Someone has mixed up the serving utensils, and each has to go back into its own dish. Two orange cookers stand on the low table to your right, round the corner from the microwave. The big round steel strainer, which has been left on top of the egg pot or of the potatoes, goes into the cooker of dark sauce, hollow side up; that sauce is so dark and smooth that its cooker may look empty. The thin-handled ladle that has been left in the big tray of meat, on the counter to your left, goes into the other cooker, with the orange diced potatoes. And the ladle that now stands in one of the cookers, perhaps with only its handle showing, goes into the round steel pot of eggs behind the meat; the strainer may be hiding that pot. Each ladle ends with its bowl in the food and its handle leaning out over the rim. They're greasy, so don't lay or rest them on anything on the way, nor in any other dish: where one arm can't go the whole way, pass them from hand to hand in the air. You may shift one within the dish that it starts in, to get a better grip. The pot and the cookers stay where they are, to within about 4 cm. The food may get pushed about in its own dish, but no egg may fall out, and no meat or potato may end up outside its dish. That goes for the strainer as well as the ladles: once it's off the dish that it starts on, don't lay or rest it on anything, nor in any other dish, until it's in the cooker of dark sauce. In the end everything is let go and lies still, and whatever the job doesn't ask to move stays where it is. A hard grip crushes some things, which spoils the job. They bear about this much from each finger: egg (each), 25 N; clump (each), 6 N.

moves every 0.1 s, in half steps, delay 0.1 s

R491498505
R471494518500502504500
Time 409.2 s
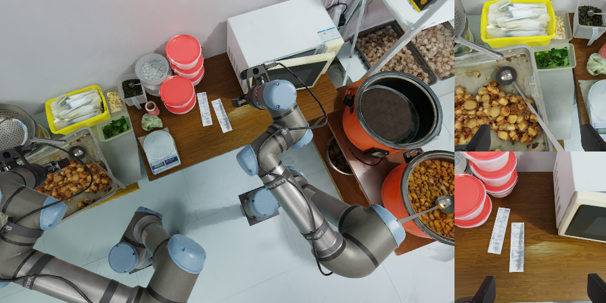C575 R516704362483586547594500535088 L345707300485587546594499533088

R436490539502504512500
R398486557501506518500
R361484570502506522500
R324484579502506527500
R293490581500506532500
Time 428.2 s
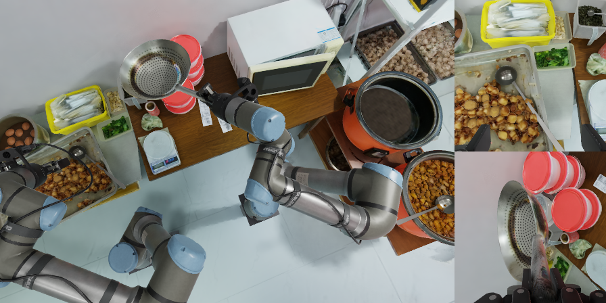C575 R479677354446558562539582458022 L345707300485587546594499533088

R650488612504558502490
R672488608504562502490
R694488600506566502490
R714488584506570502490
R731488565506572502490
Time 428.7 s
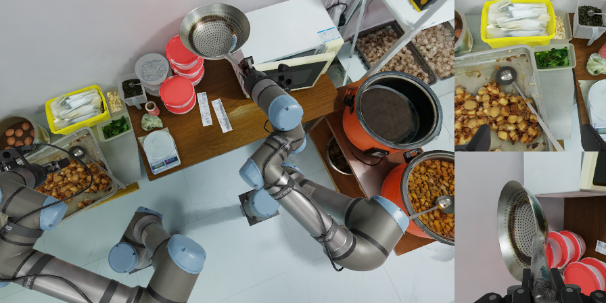C575 R514675375477555580517583448022 L345707300485587546594499533088

R742488542504572500490
R750488519504572500490
R753488495504572500490
R751490470506572500490
R741490446505570498490
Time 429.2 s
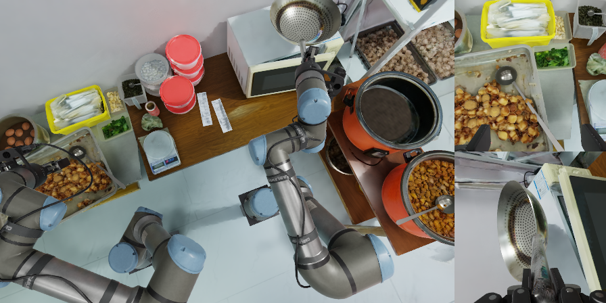C575 R574673380529552581484586451022 L345707300485587546594499533088

R728490426505566498490
R712492412505562498490
R692492402505558498490
R666494398503552497490
R642494399503546499490
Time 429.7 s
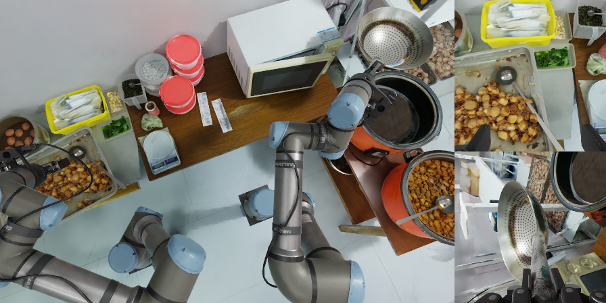C575 R617672363561549562467587465022 L345707300485587546594499533088

R617494406503540499490
R592494419503532499490
R565496438501524498490
R539496462501514498490
R518498484501506498490
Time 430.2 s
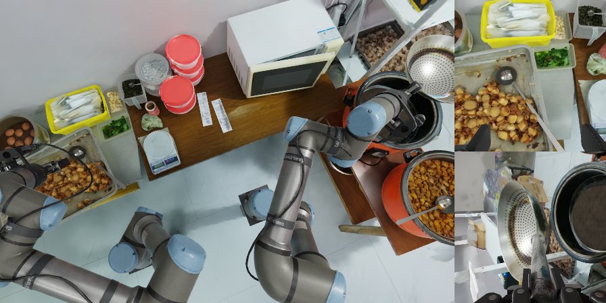C575 R640671344577547544460588476022 L345707300485587546594499533088

R506498496
hold
hold
hold
R506510507
R515542526499500502490
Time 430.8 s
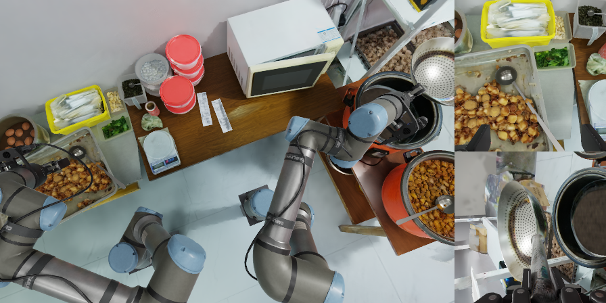C575 R641671343577546543460589476022 L345707300485587546594499533088

R532590548496500505490
R547640565494500508490
R559678566492500510490
R563708557491500511490
R562728539491500511490
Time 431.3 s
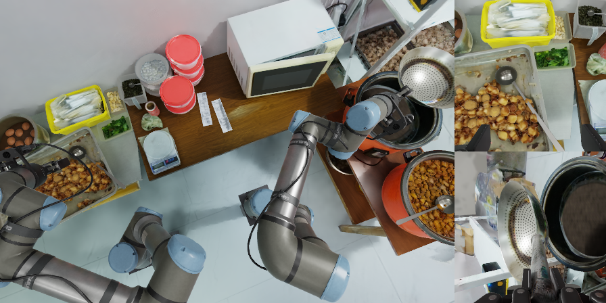C575 R649696354575551542456586474022 L345707300485587546594499533088

R554734516493500512490
R544726492493500512490
R532706474495500513490
R521674465495500511490
R509632467497500507490
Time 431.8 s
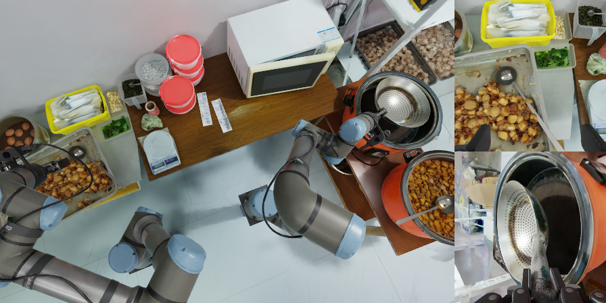C575 R660749354569561539447579469022 L345707300485587546594499533088

R504582476
R501538487
R502510496
hold
hold
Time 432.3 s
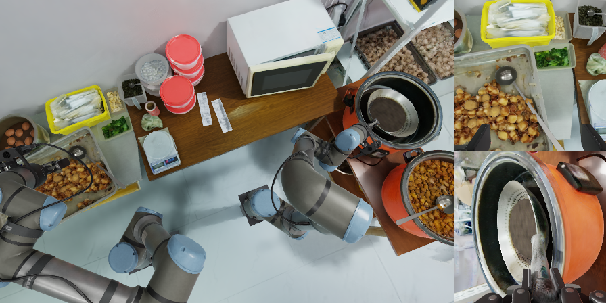C575 R661759351568562538446578468022 L345707300485587546594499533088

hold
R500500500499500502540
R500500500499500502540
R500500500500500500540
R500500500500500500540
R500500500500500500540
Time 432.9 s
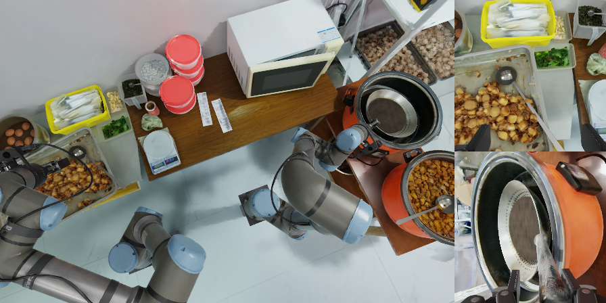C575 R661759351568562538446578468050 L345707300485587546594499533088

R497504501499500502532
R499500502500500500520
R500500500500500500508
hold
hold
